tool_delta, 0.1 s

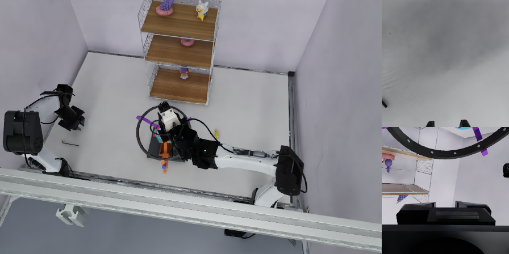R -87 858 603, -45 11 89, -87 14 -46, 31. L -486 1138 726, 12 98 12, 51 -17 84, 20. Camera 1202, 1 84 54, 100 -1 0

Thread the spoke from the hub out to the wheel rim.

R500500500500500500501 L503466481515503476500
